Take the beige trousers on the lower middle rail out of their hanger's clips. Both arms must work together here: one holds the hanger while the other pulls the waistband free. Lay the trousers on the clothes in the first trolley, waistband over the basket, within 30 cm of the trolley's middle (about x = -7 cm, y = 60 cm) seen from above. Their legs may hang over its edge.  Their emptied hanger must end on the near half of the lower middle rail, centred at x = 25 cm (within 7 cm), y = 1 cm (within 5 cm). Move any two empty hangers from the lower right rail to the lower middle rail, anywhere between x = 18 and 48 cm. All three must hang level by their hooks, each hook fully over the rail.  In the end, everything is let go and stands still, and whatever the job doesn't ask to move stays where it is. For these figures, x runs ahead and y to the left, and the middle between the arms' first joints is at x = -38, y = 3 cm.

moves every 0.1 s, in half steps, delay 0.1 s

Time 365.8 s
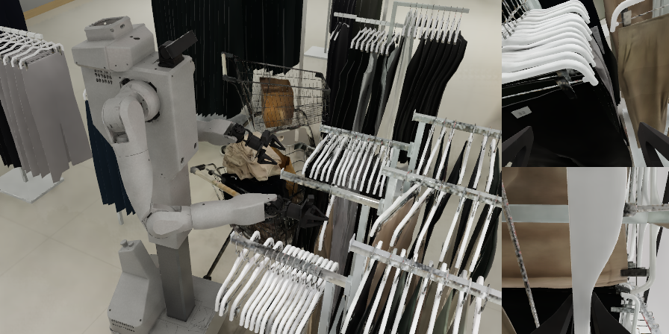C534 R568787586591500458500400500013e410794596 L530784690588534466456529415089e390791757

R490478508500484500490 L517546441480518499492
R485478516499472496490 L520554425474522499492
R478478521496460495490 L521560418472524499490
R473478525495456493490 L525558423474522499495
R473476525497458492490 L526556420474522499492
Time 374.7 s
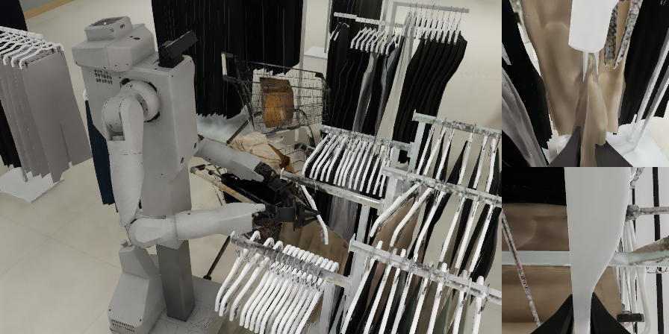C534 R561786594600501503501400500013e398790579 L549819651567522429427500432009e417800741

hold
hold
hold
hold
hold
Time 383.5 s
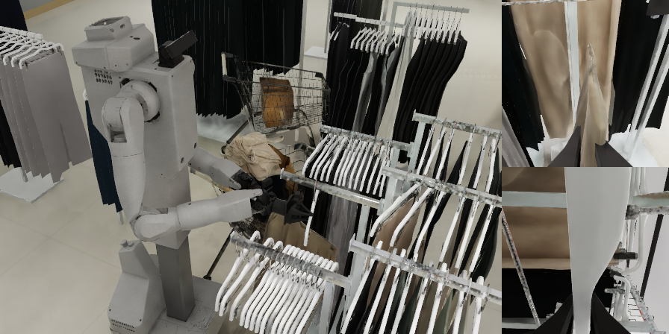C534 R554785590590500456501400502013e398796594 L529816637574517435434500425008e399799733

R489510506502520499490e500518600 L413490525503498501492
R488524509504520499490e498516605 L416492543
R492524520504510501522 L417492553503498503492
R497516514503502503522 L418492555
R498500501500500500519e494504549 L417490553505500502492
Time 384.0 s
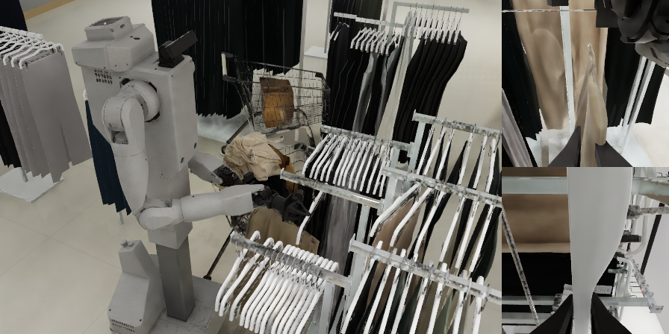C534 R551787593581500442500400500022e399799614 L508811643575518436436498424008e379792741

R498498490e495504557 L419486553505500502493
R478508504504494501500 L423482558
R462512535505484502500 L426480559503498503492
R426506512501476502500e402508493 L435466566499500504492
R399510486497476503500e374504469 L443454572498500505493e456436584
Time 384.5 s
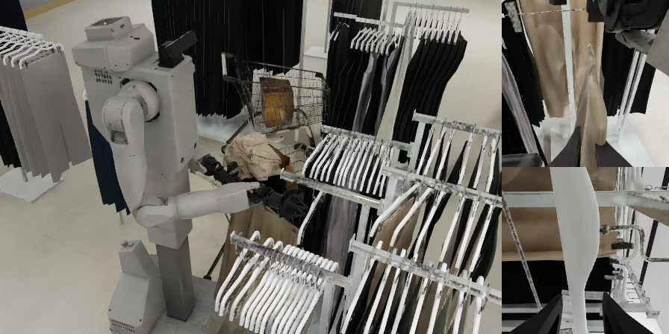C534 R549785597585499447498400499032e395800619 L492807654575520437436498423008e365782753

R375514490497482503500 L464432581491502503493e473436595
R365516498497492503500 L478418585486504503492
R363514497 L492408588486502503493
R360508500 L491406580484504504492
R355504487e350462491 L488408579485504505492e488430579
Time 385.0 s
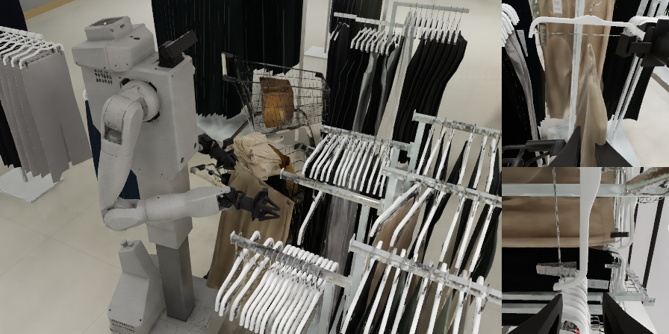C534 R520787598591500458500400499032e363799613 L486788676575516436437488424008e356766771

R348508474498500501500e343448483 L491410580485504505492e441444496
R355508440e347438466 L492414584487506505493
R360506415496498501500e355430457 L499412596482502509492e376506277
R385504382495496504500e379430442 L505402630472498512493e396508291
R406502364495496504500e401434434 L509388665465496515493e423508330
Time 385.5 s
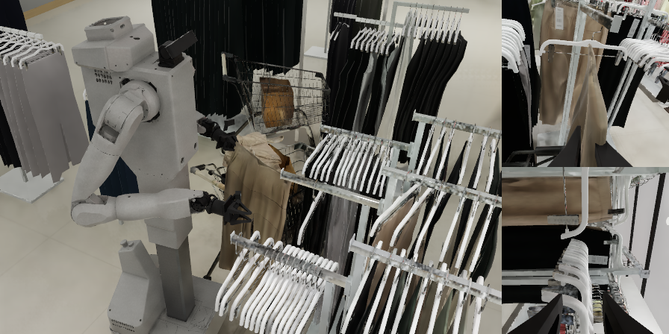C534 R496787592591500458499400498032e338791610 L486774687572513432434481427008e349759771

R427500358494498502500e427442433 L512398696455490523492e445512354
R443500372494496502500 L511412711447486530492e465520374
R452500379 L513436717441482532492e489530400
R450502375 L516458709439480533492e513542425
R449508376497498503496 L520484697441480532492e530548455
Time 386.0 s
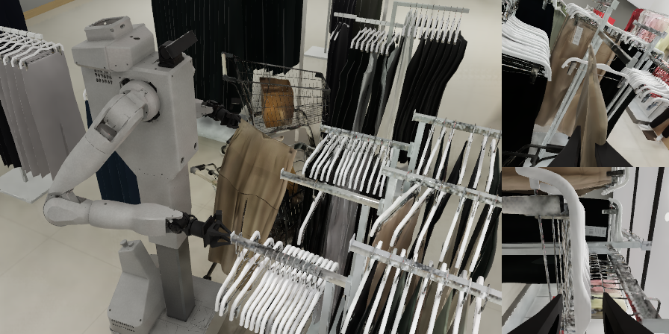C534 R479786558592499460499400499032e321777594 L491760720575507434444453432008e342763751

R448504374 L523504675449482529492e539546486
R452502379496496501500 L524522642458486524492
R455504387 L524534619463488522492
R462502412 L522536613463488522492
R470498434 L520538614467484520492e518500549
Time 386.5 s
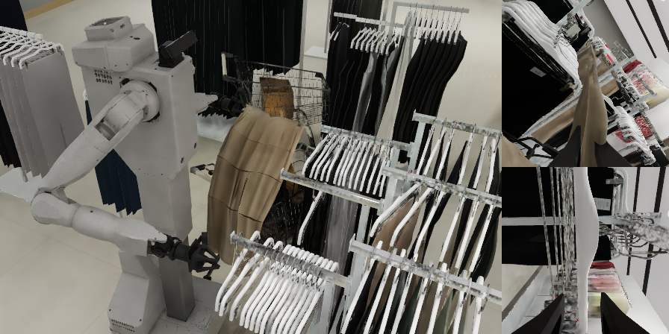C534 R468787530592500462499400499029e316769585 L496763758583501445468419451009e350771748

R482498468 L517546605468486518492e509486560
R490496484 L514548603470488517492
R493496492e502514523 L514558608471486521492
R493494492e503516526 L516558607469484520492e520494548
R492492490 L516554603468484516492e516488556
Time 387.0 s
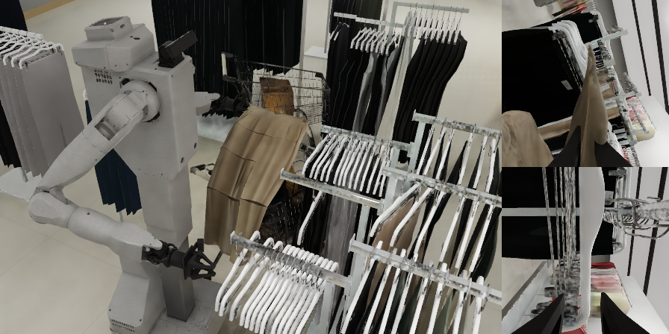C534 R466787525593500463500400499029e316768584 L500776783590504456490405471009e355772757

R495494491 L517552605469484515492
R495494491 L513554600472484517492
R496496495 L512556587471484515492
Re506516523 L509552565478484515492e514496527
Re507518525 L506542547479486514492e508496516
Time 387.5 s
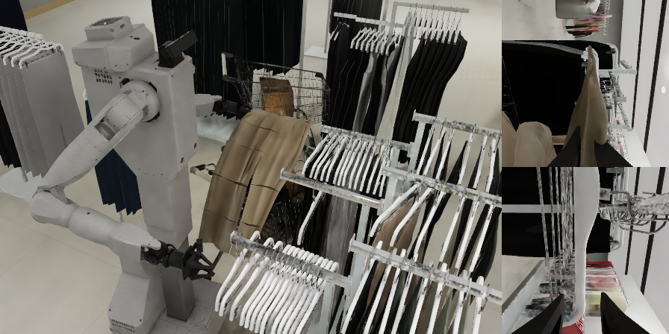C534 R466786524593500463500400500029e316769586 L504791803594508467507400495009e360772766

L501542538482486515492
L500540534484486514492
L501544532484484514492
L501546532484484514492e517524477
Re508514516 L500542530485486512492e523532468
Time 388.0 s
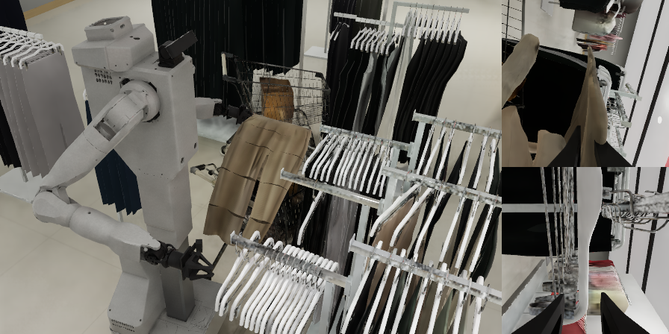C534 R465787524592500462499400499029e316771589 L505802808595517475521403511009e361773767

Re509516518 L501536525484486508492
L495524517489490504492
R499504503 L494508513e504506492
L493500511e502504495
L491500512
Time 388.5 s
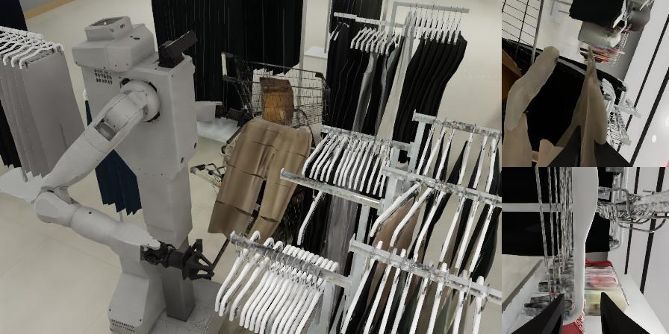C534 R465786523593499462499400500029e317773590 L506807811596521480525405520008e364777763

L494502506
L494502506
L494500506
L496500506
L497500503
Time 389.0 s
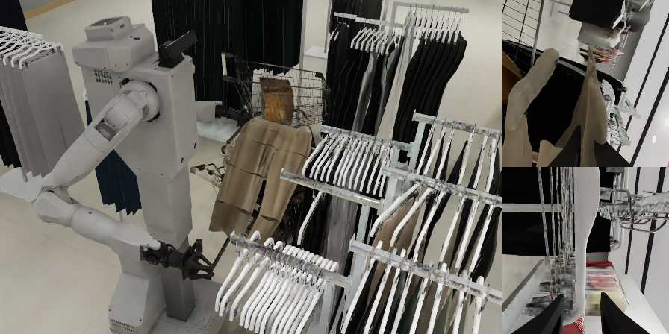C534 R465786523593499462499400500029e317773591 L506807812596521481525405520008e365777763

hold
hold
hold
hold
hold
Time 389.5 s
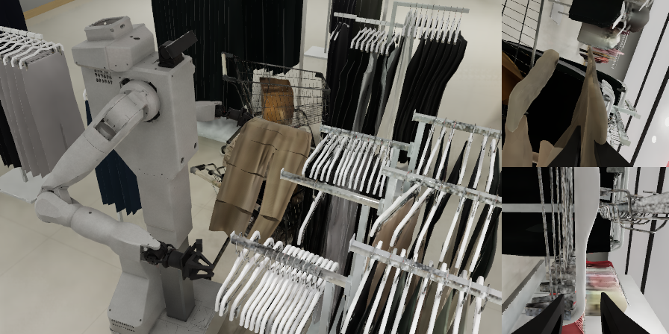C534 R465786523593499462499400500029e317773591 L505807812596521481524405520008e365777763

hold
hold
hold
hold
hold
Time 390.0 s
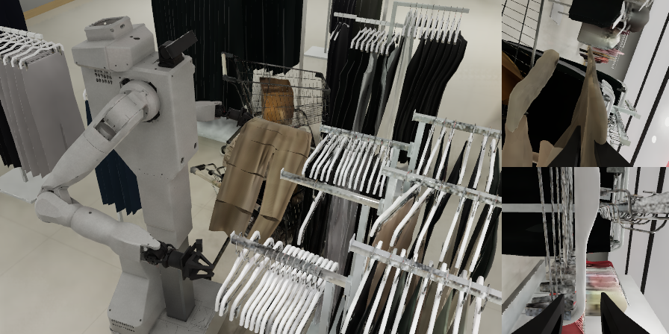C534 R465786523593499462499400500029e317773591 L505807812596521481524405520008e365777763

hold
hold
hold
hold
hold
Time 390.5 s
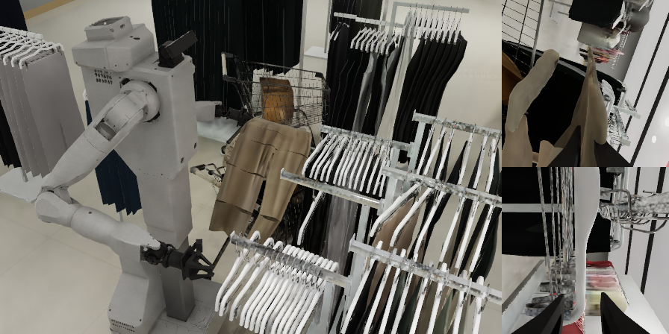C534 R465786523593499462499400500029e317773591 L505807812596521481524405520008e365777763

hold
hold
hold
hold
hold
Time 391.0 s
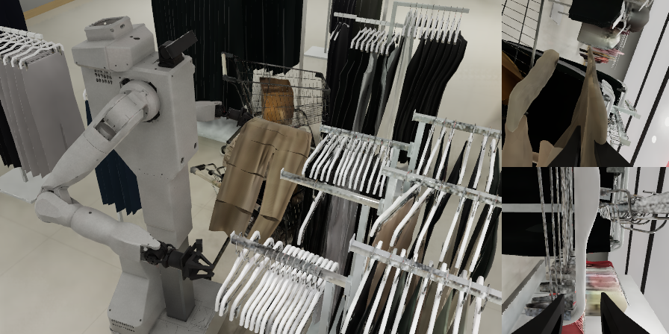C534 R465786523593499462499400500029e317773591 L505807812596521481524405520008e365777763

hold
hold
hold
hold
hold
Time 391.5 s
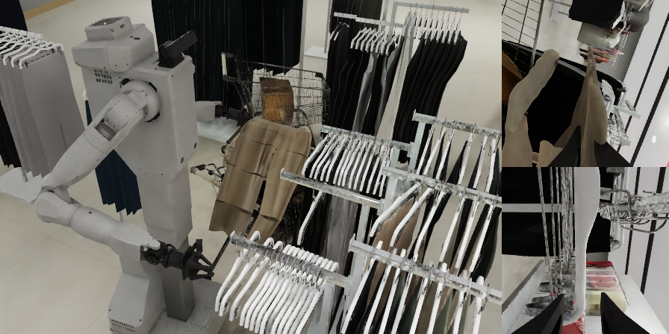C534 R465786523593499462499400500029e317773591 L505807812596521481524405520008e365777763

hold
hold
hold
hold
hold
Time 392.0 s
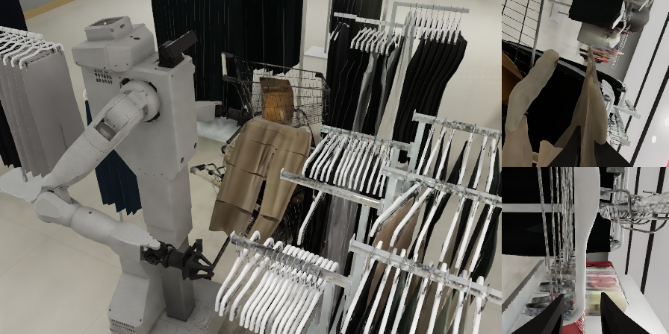C534 R465786523593499462499400500029e318773591 L505807812596521481524405520008e365777763

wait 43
R521502492 L500508500500500500514
R539502484 L500514500500500500513
R558498477 L500520500500500500532
R562494471 L499526496501502504523e516520479
R564492470 L499528496501502504536e515520477
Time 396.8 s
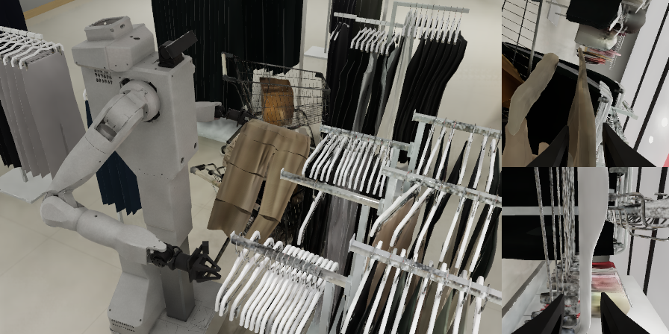C534 R472788521593500462499400499029e324776588 L505808814596519481523405521034e365778762

R560492472 L499528496501500502525
R551494475 L481518507507498502514
R543494478 L465508515513496500500
R534496481 L452500520515494501500
R529498485 L446496526517492500500
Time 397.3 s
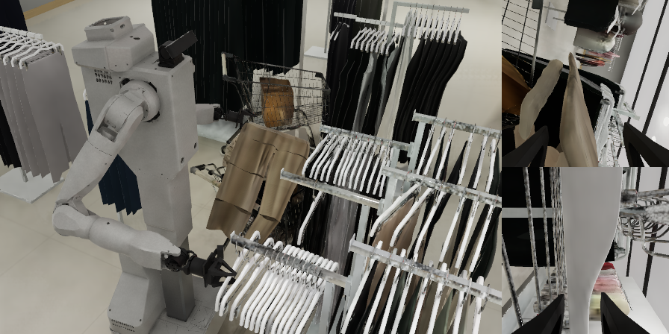C534 R485787516593499463499400499029e335781582 L502810816597518485520404517063e366780758

R516498490498500501470 L446480528522492496500
R507498495498500501470 L448470532526492495500e461476491
R499500498500500500484 L455468529524494496500e460472502
R500500500500500500487 L462472529521496499500
R499482498500500500487 L480486516513498502500
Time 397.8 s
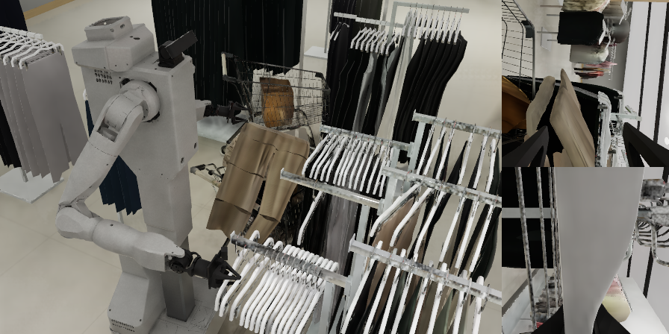C534 R488787515593500463500400500013e338781580 L490802825599513495513401501063e358776755

R500466500500500500487 L496502499
R497454499 L503510490
R496444495 L502510493e494492506
R490460484 L501510496e492492507
R484478474 L502506495
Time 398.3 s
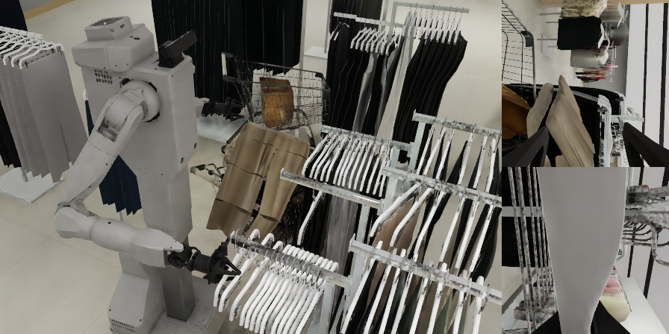C534 R487780514593501462501400500013e337780578 L488801826599513497513401497063e356775755

R480490467
R478490468
R461486480e468478493
R447480489e454472502
R428488518
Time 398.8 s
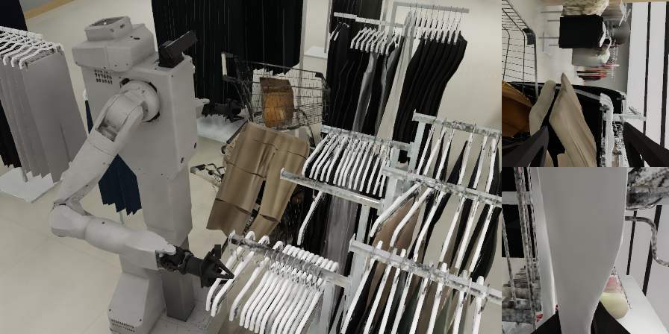C534 R481777507592500462500400500013e333777577 L488801826599514496514401497063e356774755

R420498544
R418502562
R417510564
R459506581
R501498596
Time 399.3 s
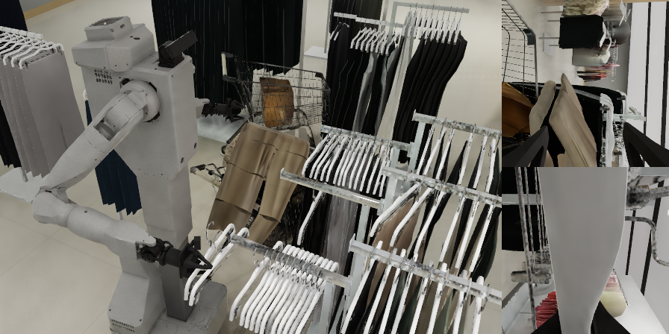C534 R464776517593501462501400500013e318771587 L488801826599514496514401497063e356774756

R543492608501496497490e513530546
R556484607501494496490e526538537
R561482597
R561480599
R562484601499498496490
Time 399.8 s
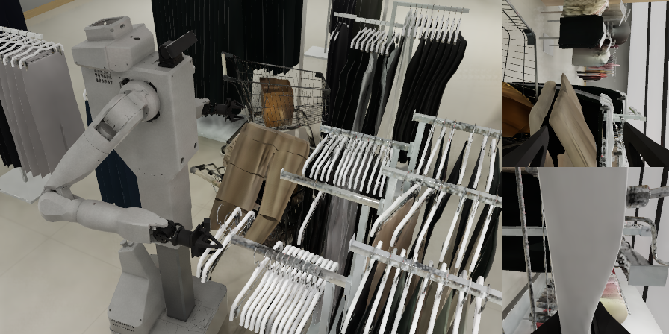C534 R473778543594502465502400499013e319776596 L488801826599514496514401497063e356774756

R563480596
R563482596501498496490
R563480596500498494490
R563480596500498494490
R563482596e559536515
